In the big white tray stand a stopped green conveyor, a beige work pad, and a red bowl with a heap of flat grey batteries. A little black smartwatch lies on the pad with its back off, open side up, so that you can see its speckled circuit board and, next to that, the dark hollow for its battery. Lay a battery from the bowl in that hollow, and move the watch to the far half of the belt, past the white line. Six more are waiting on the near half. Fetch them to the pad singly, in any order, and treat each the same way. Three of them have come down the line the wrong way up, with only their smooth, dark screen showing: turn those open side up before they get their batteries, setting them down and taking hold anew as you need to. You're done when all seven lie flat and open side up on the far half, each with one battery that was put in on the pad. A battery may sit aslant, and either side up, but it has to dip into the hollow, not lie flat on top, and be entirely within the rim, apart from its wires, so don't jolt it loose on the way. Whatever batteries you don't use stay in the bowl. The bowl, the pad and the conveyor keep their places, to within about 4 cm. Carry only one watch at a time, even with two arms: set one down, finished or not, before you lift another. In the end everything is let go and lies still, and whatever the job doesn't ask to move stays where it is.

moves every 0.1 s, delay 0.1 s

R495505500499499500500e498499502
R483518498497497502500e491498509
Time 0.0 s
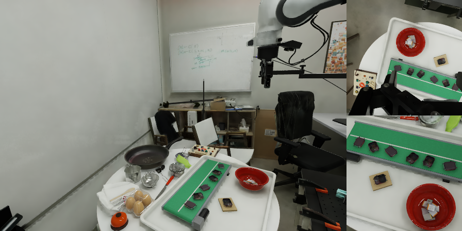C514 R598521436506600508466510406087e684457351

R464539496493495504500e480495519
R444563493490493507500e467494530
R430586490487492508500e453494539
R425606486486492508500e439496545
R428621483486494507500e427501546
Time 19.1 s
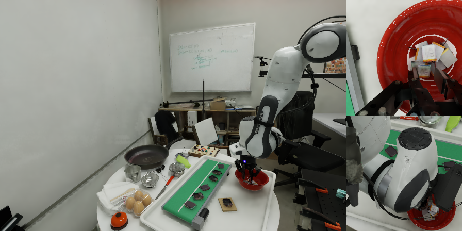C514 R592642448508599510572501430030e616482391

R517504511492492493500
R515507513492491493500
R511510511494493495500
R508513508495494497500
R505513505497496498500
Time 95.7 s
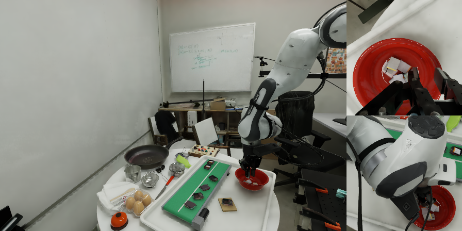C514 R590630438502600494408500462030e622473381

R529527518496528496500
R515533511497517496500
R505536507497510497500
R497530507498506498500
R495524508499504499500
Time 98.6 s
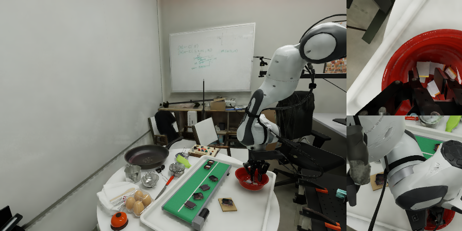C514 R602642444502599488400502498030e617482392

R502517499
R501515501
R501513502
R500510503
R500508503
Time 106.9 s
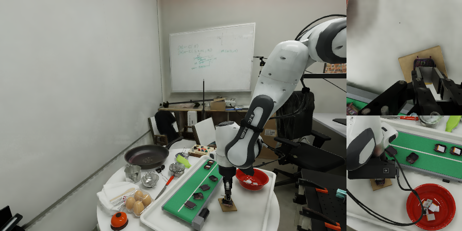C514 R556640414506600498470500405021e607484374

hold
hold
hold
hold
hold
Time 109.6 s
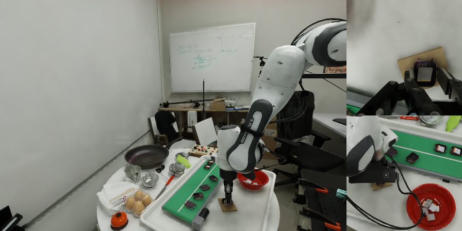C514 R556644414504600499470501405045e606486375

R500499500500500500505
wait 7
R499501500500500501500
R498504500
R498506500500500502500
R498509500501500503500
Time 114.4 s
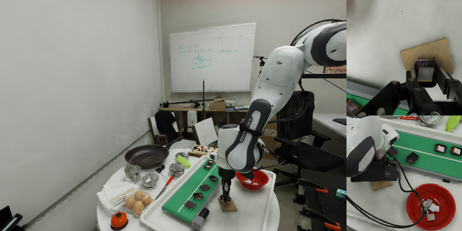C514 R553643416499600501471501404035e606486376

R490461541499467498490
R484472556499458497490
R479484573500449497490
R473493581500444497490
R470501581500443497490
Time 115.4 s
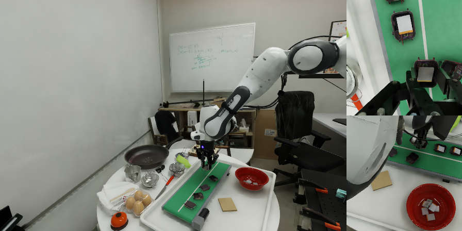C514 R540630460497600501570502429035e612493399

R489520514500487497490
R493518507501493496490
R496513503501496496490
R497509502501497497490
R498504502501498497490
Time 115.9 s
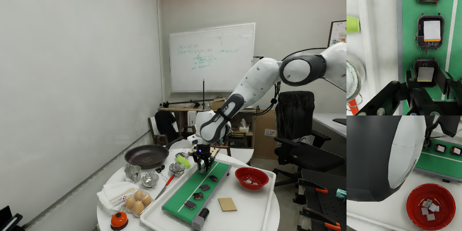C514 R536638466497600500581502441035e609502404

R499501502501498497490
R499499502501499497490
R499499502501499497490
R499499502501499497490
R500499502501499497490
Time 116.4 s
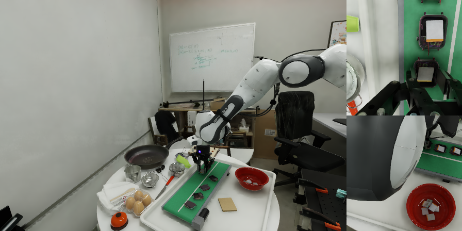C514 R535639466498600500581502442035e609503404

hold
hold
R501500500500501499516
R500500499500501499516
R500500499500501500516
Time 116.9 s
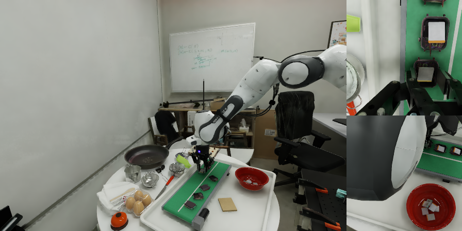C514 R535639466500600500583501444038e609504405

R500500499500501500509
hold
hold
hold
hold
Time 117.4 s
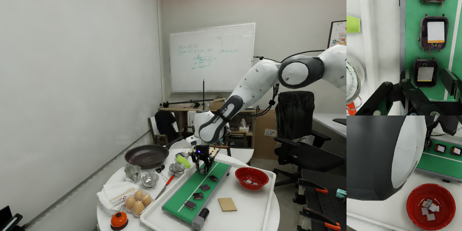C514 R535639466500600500582500443051e609504404

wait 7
R501495500
R501490499500502500500
R502483497500509500500
R504476495500516500500
R508475489500531500500
R513475483499544500500
R518481477499557500500
R520486474499564500500
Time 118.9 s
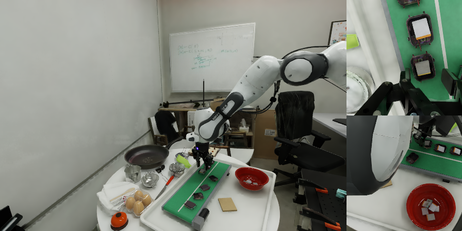C514 R535634465500600501559501419051e608500401

R521490474499569500500
R521492474499571501500
R521492476500572501500
R521493478501572502500
R519494480502567502500
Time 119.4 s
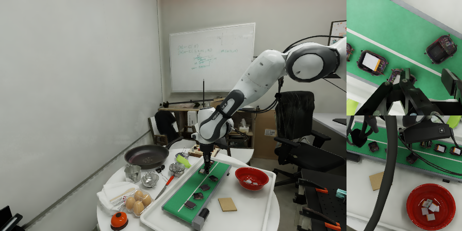C514 R541633456502600499475500403051e605495391

R518496482502563502500
R515501486502550502500
R513506490502539502500
R510510494501525502500
R507513498501515502500
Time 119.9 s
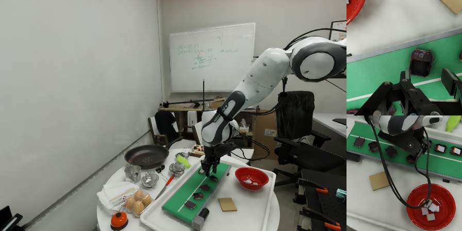C514 R545634449502600499420501439051e603494383

R505513502502508502500
R503513504502504502500
R502510503502503502500
R500507503502502502500
R499504502
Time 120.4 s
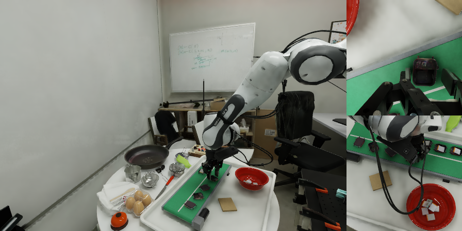C514 R547638449502600499416501447051e602495383

R498502502
R498501502
R498501502
R499502501
hold
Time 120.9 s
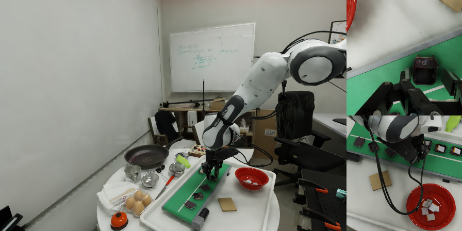C514 R546638450501600500415501447051e602496383

hold
hold
hold
hold
hold
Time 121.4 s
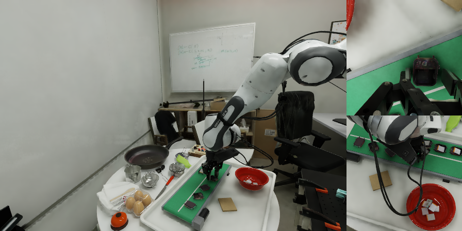C514 R546639450500600501414501448051e601496383

R500499500499499500460
R500499500499499500460
R500499500499499500460
R500499500499499500462
R500499499499500500464
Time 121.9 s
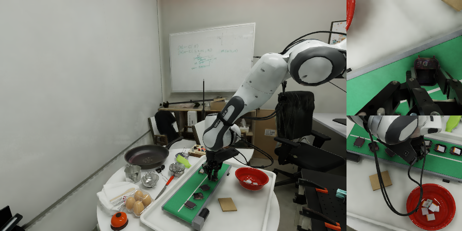C514 R547639450500600501415501448035e602496383

R500499499499500500464
R500499499499500500464
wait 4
R500498499
R500497500
R500492499
R500487499
R502481494500496500490
R504476489500493499490
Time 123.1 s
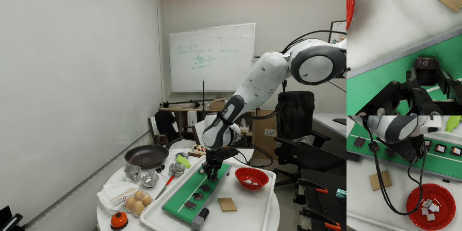C514 R546638449500600500415500448035e602495383

R511477473501483499490
R516479458501475498490
R521485440502466498490
R524490430503459499490
R524498431504459500490
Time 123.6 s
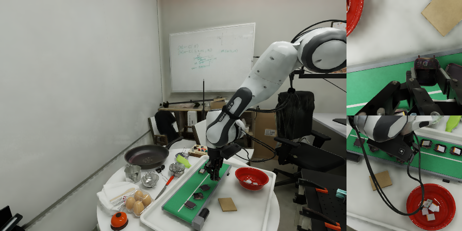C514 R547632437500600498431498427035e606487379

R525504435504460501490
R521514452504468501490
R518522467504476501490
R512527485504485501490
R507530496504491501490
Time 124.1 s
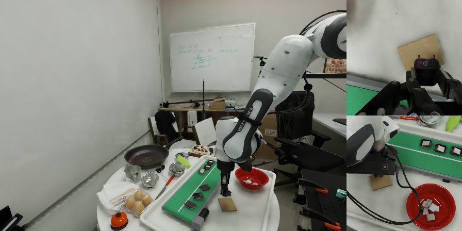C514 R553636415500600498467498406035e609482373

R503528504503495501490
R501526508503497501490
R499521509503499501490
R496516508503499501490
R494512507503500501490
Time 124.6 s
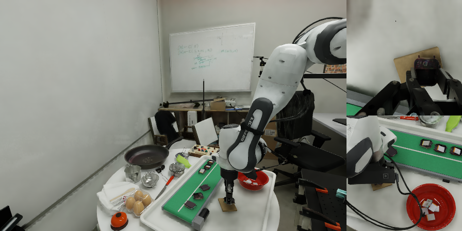C514 R556643413501600498472499404035e607485375

R493510507503500502490
R493508507503500502490
R494507507503500502490
R495507507503500502490
R495506507503500502490
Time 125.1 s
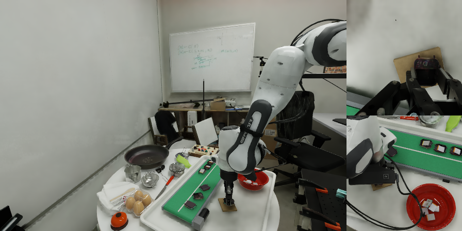C514 R556645413501600499473499404035e606486375

R496506505
R497505504
R498503502500500500520
R499501501500500500520
R499499500500500500520
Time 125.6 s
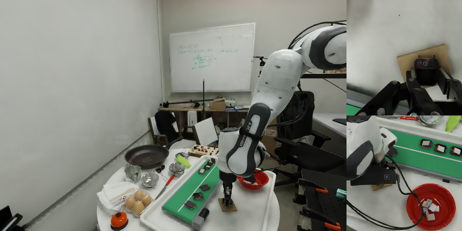C514 R554647414500600501473501404035e605488376

R500498499500500500513
R501498499
R501498499
R501498499
R501498499
R501498499
R501498499
R501498499
R501498499
R501498499
R501498499
R501499499
R501499499
R502499499
R502499499
R502499499
R502500499
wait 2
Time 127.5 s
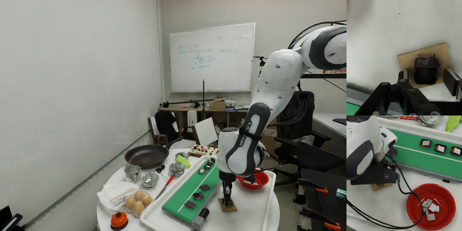C514 R554646415500600501473501404055e605488376

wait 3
R500494500
R500489500
R501476501499502500500
R503465501498504500500
R509458504496514501500
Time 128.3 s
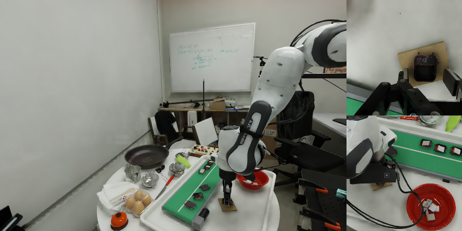C514 R554643415499600501473501404055e606486375

R514455506494523501500
R524464510490537502480
R530474514487548502480
R536486518484559500483
R539494523482565498494
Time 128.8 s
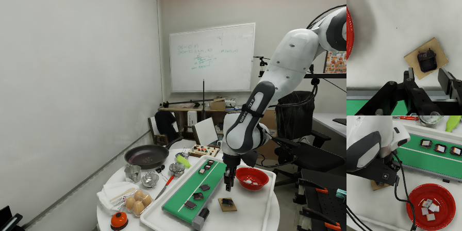C514 R560631419495600493440491421038e615477375

R539498526482569495500
R538499526482570493500
R537499526485571489500
R536499525487571486500
R535499525491571483500
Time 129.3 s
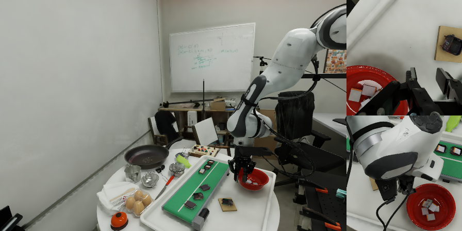C514 R576630429489597480401488497035e620475381

R535500525494571480500
R536501525499571478500
R537502525502571476500
R538505526507569476500
R539507527510568475500
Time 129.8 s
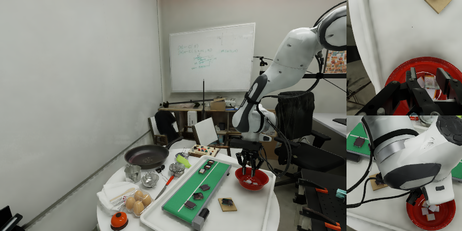C514 R588628437492598481430508571035e620474381

R536513527512561477500
R533519528514553480500
R526529526513539484500
R520537523511529488500
R512538519509518491500
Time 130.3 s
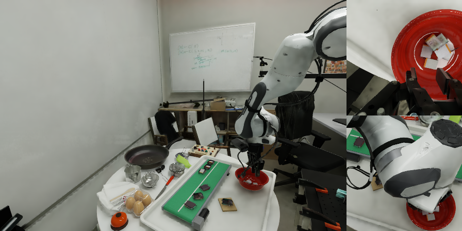C514 R601632443507599491503509600035e612479375

R505538518507511494500
R499530516505506496500
R497523515504504498500
R497515515503503499500
R496510515503502499500
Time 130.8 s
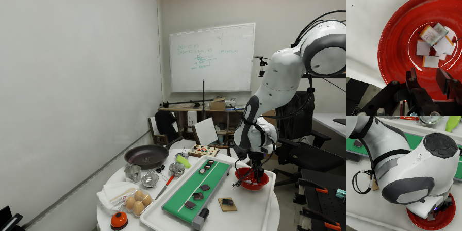C514 R604641444512599494514504599035e605487374

R496508514503502500500
R496507512
R497508512
R498507510
R499506507
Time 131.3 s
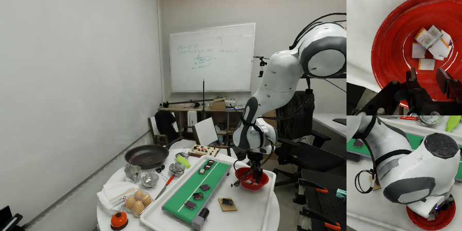C514 R603642446512599496515502599035e604489376

R499504504
R499502501
hold
R499499499
R500498499
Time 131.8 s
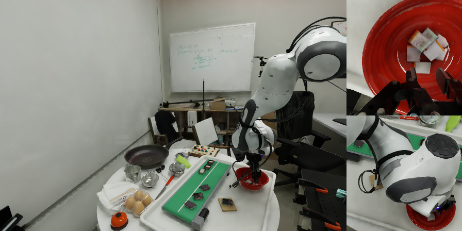C514 R603643448512599497516501599035e603491377

R500498499
R500498499
R500498499
R500498499
R500498499
R500498499
R501501498
R501504498
R502508498
R502512498
R504514498
R505515500
R505513501
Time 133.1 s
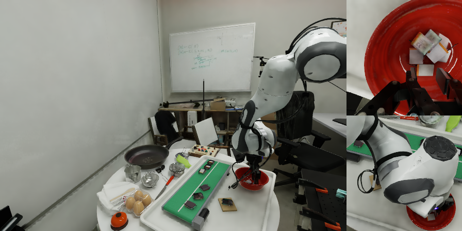C514 R603645446512599497517501598035e603491377

R503511503
R502508504
R501507504499497500500
R501506504499497500500
R501506503499497500500
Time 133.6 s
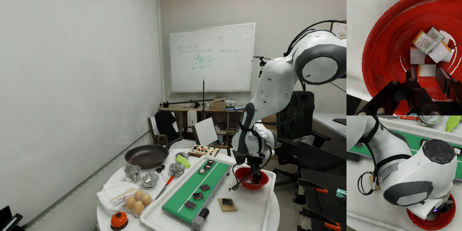C514 R604647446512599497518501598035e602493378

R501505502
R500504501
R500502501
hold
R499499499500500500464
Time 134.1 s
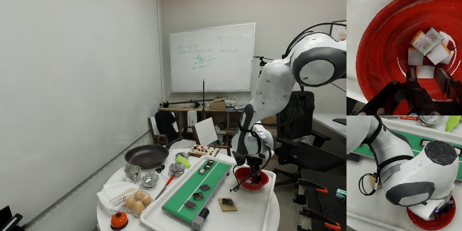C514 R604648447512599497515501599035e601494379

R499499499500500500464
R500499498500500500467
R500499498500500500474
R500499498500500500474
R500499498500500500474
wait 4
R499495499
R499491499
R498481499500499502490
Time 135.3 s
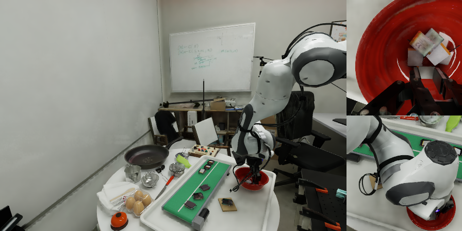C514 R604648447512599497515501599026e602494379

R498470499500499503490
R499458498500496506490
R500450496500494508490
R502450493500490509490
R503453491500487508490
